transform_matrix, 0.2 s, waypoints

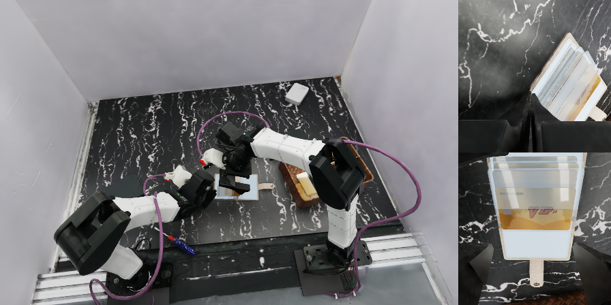R 270 -31 64, -1 31 -95, 99 -12 -5, 90. L 252 67 18, 63 -19 -76, 49 -67 57, 0. Camera -143 26 891, 54 -4 -84, -10 -99 -2
right matrix: 0.127 0.992 -0.009 0.270 0.942 -0.118 0.313 -0.031 0.309 -0.048 -0.950 0.064; gripper: 0.090
left matrix: 0.609 0.486 0.626 0.252 0.722 -0.666 -0.186 0.067 0.327 0.566 -0.757 0.018; gripper: 0.000

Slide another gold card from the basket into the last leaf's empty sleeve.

right matrix: 0.124 0.992 0.000 0.272 0.941 -0.118 0.318 -0.031 0.316 -0.039 -0.948 0.067; gripper: 0.091
left matrix: 0.614 0.503 0.609 0.250 0.717 -0.678 -0.163 0.073 0.331 0.536 -0.776 0.010
